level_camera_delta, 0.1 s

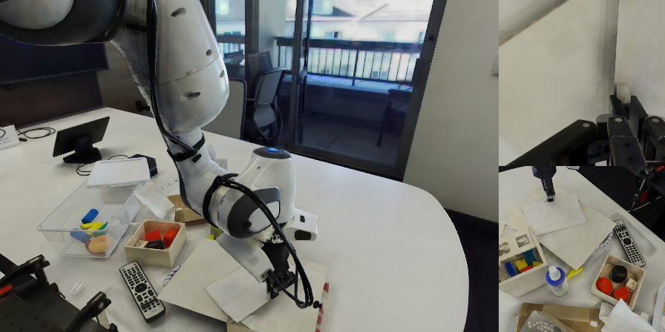R 49 567 519, 2 100 0, -61 2 79, 9. Camera 642, 0 44 90, 100 1 0

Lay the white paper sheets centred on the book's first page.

R533500502500463503491
